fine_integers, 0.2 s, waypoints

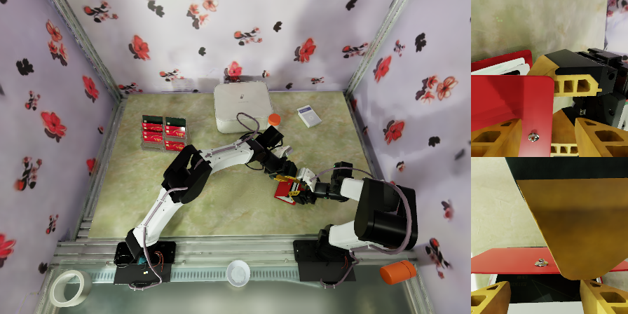R 225 -226 35, 34 77 -53, 91 -41 -1, 50. L 248 -211 70, -33 -74 -59, -22 -54 81, 38. Camera -113 -2 851, 50 -1 -86, -1 -100 0
22528,-22585,3541,-19860,-12811,-10937,5037,24831,-21101,6995,21624,-4442,-2475,3809

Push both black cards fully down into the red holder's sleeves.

22050,-23216,2497,-20272,-12957,-10559,4966,24836,-21105,6998,21634,-4388,-2463,3846
